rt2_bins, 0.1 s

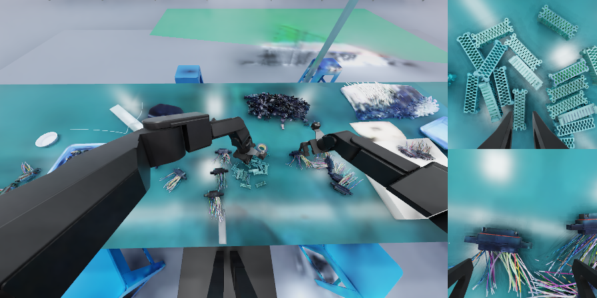R 538 -415 77, 30 -2 -95, 19 -98 9, 100. L 480 -96 51, -26 -31 -92, -80 59 2, 20. Base. Camera 219 25 628, 50 0 -87, 0 -100 0

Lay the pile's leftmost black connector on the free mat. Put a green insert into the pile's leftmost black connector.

0 127 132 124 129 128 130 1 129 128 127 127 128 129 202 128 128 128
